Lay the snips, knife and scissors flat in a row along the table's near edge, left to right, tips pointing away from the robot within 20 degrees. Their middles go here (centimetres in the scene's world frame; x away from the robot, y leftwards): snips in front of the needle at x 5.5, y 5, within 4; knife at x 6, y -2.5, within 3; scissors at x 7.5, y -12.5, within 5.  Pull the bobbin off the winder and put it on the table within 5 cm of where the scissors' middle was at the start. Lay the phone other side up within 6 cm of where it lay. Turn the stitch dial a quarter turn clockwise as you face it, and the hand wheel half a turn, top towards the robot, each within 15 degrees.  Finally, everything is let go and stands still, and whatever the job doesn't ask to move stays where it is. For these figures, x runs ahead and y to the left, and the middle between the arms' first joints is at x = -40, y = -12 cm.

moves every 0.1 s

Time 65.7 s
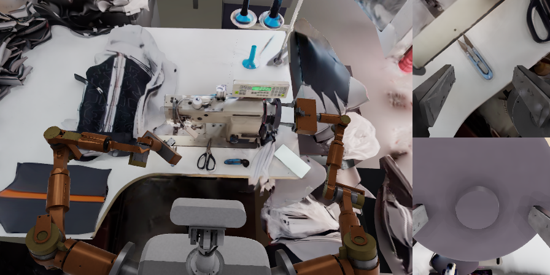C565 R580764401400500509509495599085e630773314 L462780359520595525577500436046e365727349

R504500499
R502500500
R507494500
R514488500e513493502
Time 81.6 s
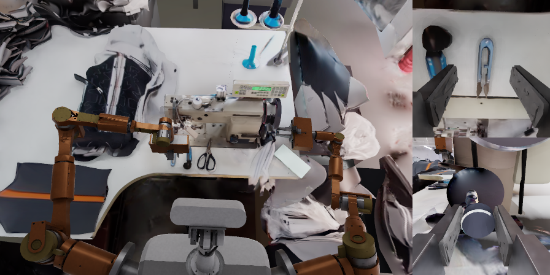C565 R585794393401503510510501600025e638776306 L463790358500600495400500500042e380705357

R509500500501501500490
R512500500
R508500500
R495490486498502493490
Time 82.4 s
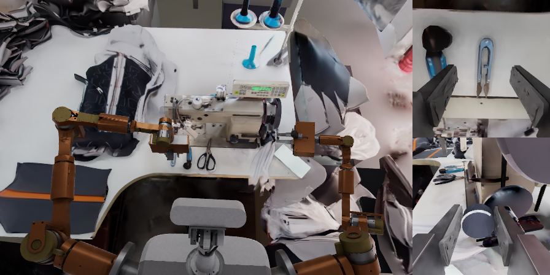C565 R581783379407531517520506598025e649782287 L463790358500600495400500500042e380705357

R485478465495505483490
R486478466496505482490
R486478466496504482490
R486478467496504482490
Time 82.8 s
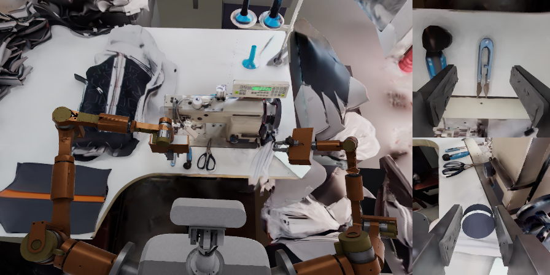C565 R574774364420556520530509595025e657778284 L463790358500600495400500500042e380705357

R486478467496505482490
R492487482498503490490
R497494497e496500505
R501500501
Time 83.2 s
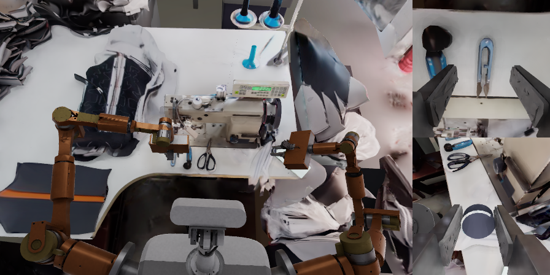C565 R571769358428566520534508594025e659775289 L463790358500600495400500500042e380705357

hold
hold
hold
R499502501e498502500
R496506503500500499490e491505501
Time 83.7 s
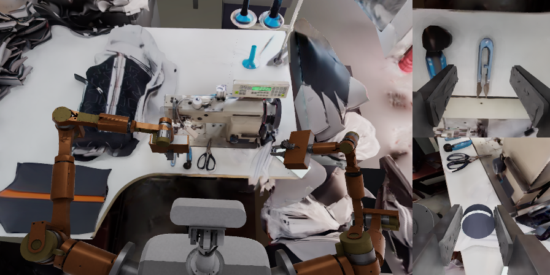C565 R571770358428566520534508594025e657776290 L463790358500600495400500500042e380705357

R492512506500501497490e483509504
R487517508500502496490e475513506
R483521509500502494490e467515507
R479524510499503493490e460516508
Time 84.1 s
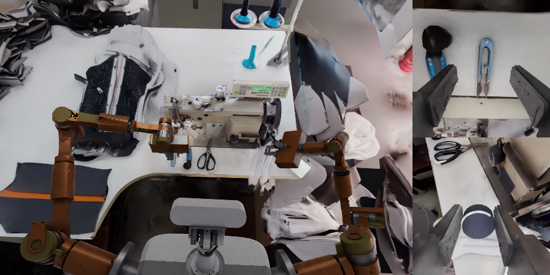C565 R565778362434572522538506592025e646781292 L463790358500600495400500500042e380705357

R475524510498503493490e453517508
R472525508498503491490e447516508
R469524505498503491490e444514507
R467521502497503491490e441511505
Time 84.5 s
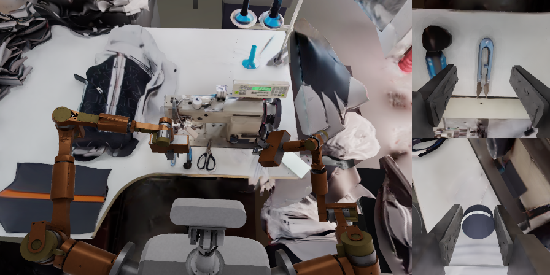C565 R554789366446581522543504590025e624787296 L463790358500600495400500500042e380705357

R465518499496504490490e438508504
R463514495496504490490e436504502
R464510491496503490490e438501499
R466506488496503490490e441498497
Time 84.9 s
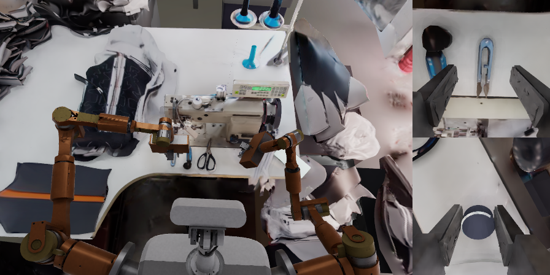C565 R541795364459589520548503587025e600789298 L463790358500600495400500500042e380705357

R468501486497503491490e445495495
R470498484497502492490e449493494
R474496484497502493490e455492494
R478495485497502494490e462492494
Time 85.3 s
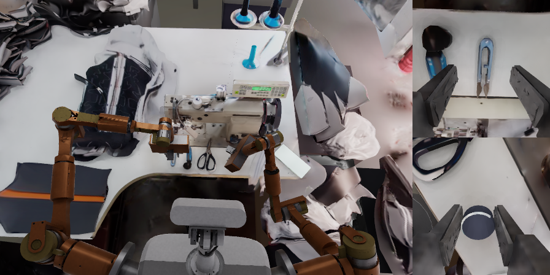C565 R528794358473595516553501585024e577786296 L463790358500600495400500500042e380705357

R483495487497501495490e469492494
R488496490498501496490e478494495
R492497493e488497497
R497499498e496499499
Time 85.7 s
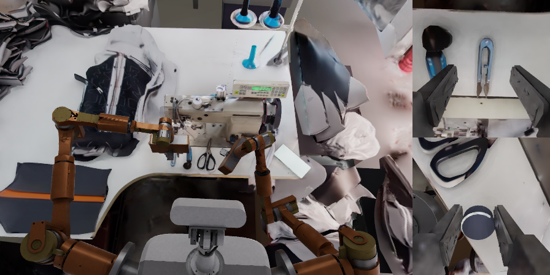C565 R523793354478596514553500585024e569784294 L463790358500600495400500500042e380705357

hold
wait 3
R497513508e498501495
R491540521e494504486
R490545521e494504484
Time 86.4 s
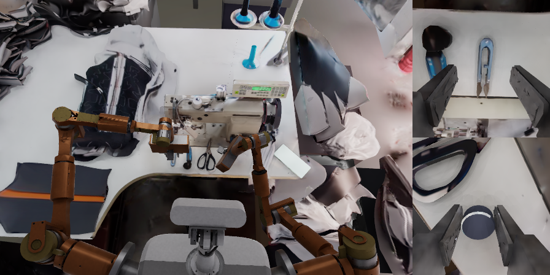C565 R521803360478596514553500585024e567784292 L463790358500600495400500500042e380705357

R496524508e497502492
R499505501
hold
hold
hold
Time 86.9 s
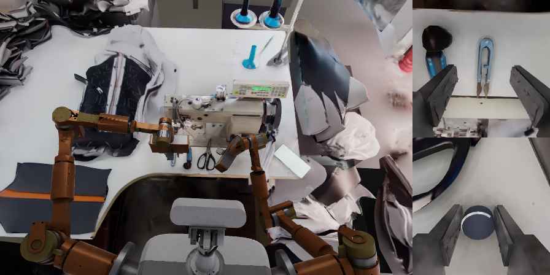C565 R520807361478597514553500585024e567785290 L463790358500600495400500500042e380705357

R500500500500500499515
R500500500500500499515
R501493500500500500505
R500487500e506497511
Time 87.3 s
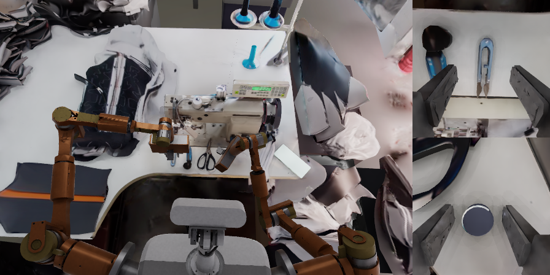C565 R520806361478597513553500585039e566785290 L463790358500600495400500500042e380705357

R511480494e511499512
R523475489
R526474487
R526473486
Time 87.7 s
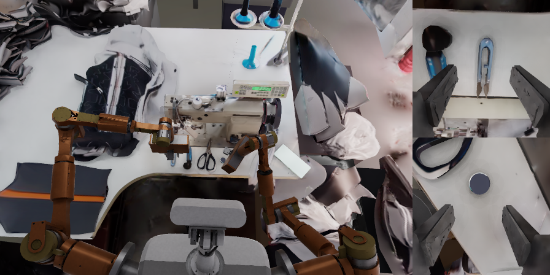C565 R529794356478597513553500585039e570785294 L463790358500600495400500500042e380705357

R515485492
R503497499
hold
hold
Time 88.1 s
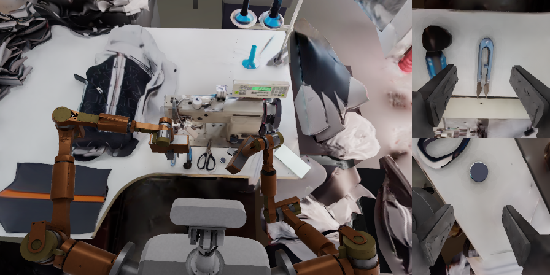C565 R531792354478597514554500584039e571785295 L463790358500600495400500500042e380705357

hold
hold
hold
hold
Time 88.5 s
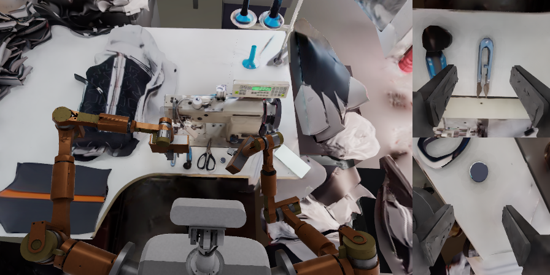C565 R531792354478597514554500584039e571785295 L463790358500600495400500500042e380705357

hold
hold
hold
hold
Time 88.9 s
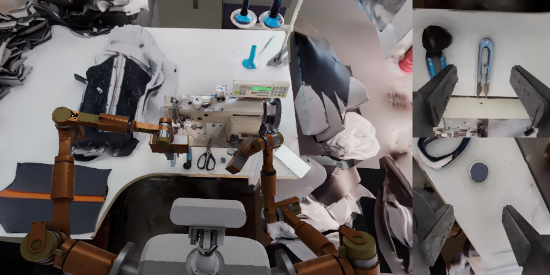C565 R531792354478597514554500584039e571785295 L463790358500600495400500500042e380705357

hold
hold
hold
hold
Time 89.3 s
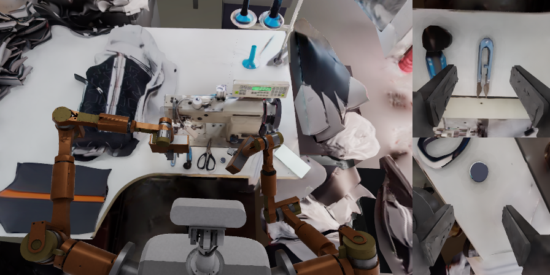C565 R531792354478597514554500584039e571785295 L463790358500600495400500500042e380705357

done
